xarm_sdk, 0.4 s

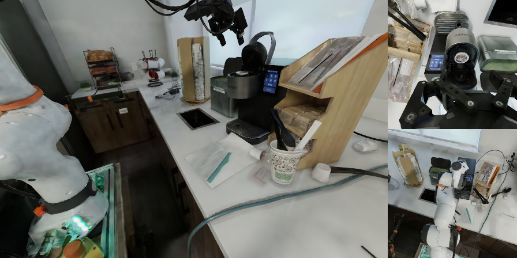R 648 61 408, 47 5 -88, -11 99 -1, 88. Camera 239 -461 423, 34 80 -49, 90 -43 -8
arm.set_servo_cartesian([647.6, 60.7, 407.7, -179.7, 28.5, -173.4])
arm.set_gripper_position(848)

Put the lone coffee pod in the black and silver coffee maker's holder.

arm.set_servo_cartesian([643.5, 61.8, 411.0, -180.0, 27.9, -172.9])
arm.set_gripper_position(850)
